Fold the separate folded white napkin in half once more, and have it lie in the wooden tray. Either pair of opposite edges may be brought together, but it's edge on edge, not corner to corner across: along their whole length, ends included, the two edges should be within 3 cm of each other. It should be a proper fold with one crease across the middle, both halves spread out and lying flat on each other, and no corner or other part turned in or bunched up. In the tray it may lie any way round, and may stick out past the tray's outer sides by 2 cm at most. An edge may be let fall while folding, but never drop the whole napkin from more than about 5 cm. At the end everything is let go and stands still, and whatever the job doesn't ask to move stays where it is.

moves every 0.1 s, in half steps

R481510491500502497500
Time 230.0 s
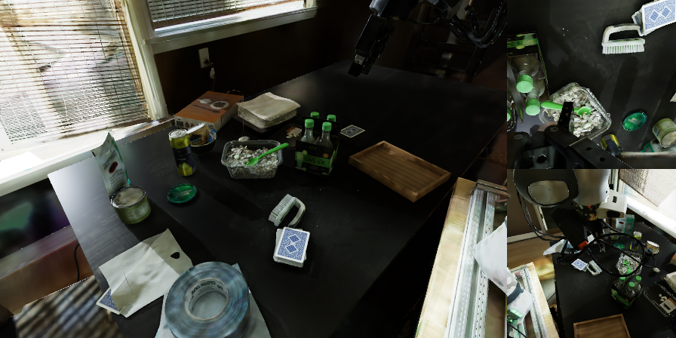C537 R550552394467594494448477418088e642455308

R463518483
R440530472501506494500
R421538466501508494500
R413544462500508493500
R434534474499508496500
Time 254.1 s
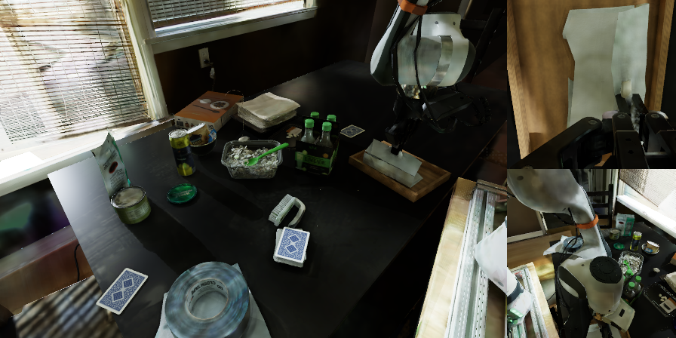C537 R598614417500600500415500447009e593457351

hold
hold
hold
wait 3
R507512503
R512524506
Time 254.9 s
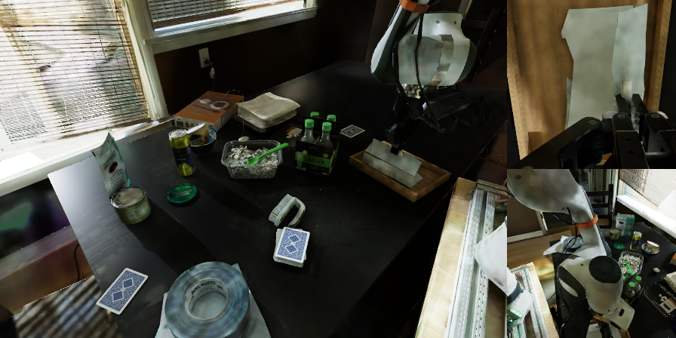C537 R598614417499600500415500447009e593457352

R526538516
R542552527
R547562535
R547568540
R536568536
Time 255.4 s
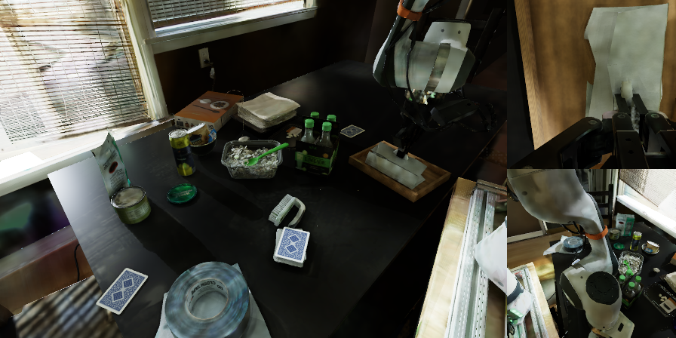C537 R605620420498600501415499447009e593460358

R525566531
R516558525
R508552521
R503540518498500497514
R499532513499500498514
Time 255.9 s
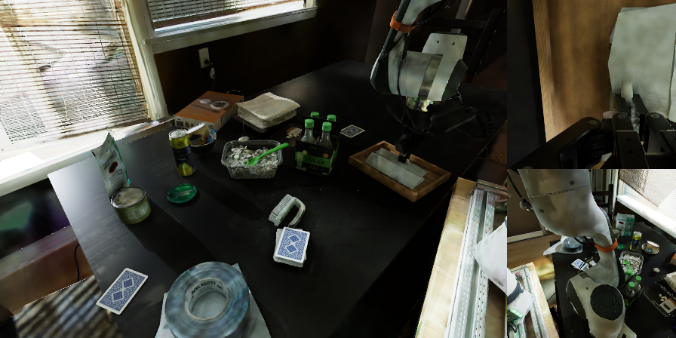C537 R608625422500600500415500447013e592465366

R495526511499500498513
R496522508499500498505
R496520508
R496520508
R497520507
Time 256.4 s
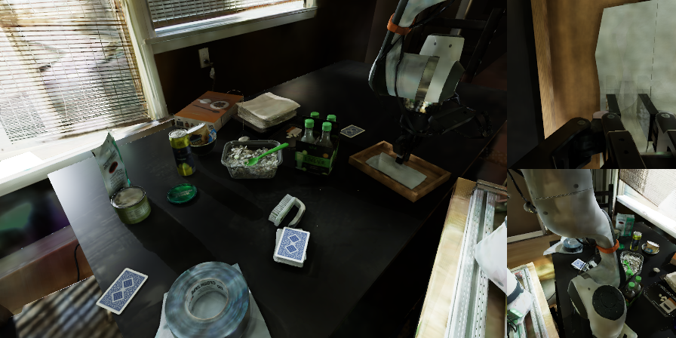C537 R608627423500600500415500447022e591466367

R499516506
R502510503
R502504503
hold
R500474500501500502509
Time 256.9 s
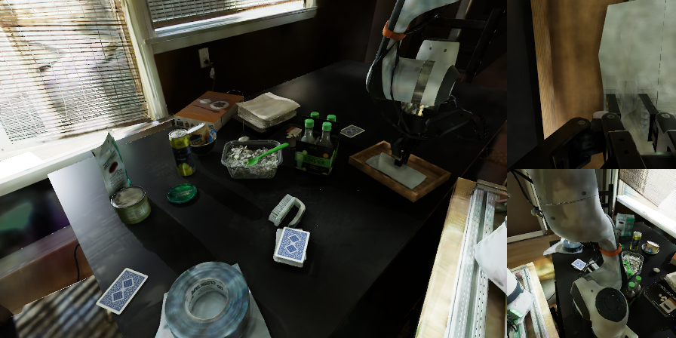C537 R608629424501600499415501447024e589467368

R499454498501500502509
R498416494501500502540
R495384486500502503540
R487356462496502505540
R481342442496504508540
